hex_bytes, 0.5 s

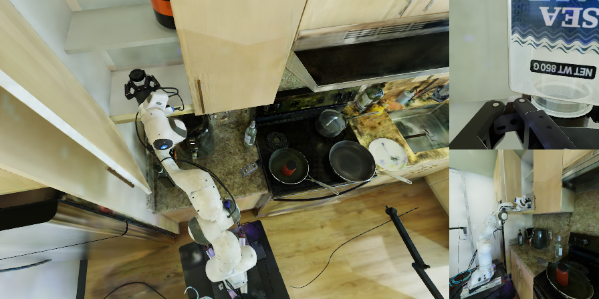R -362 632 654, -41 -6 91, -91 2 -41, 54. Camera 1446, 0 90 44, 100 0 0

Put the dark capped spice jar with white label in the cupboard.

802803809800800800D66
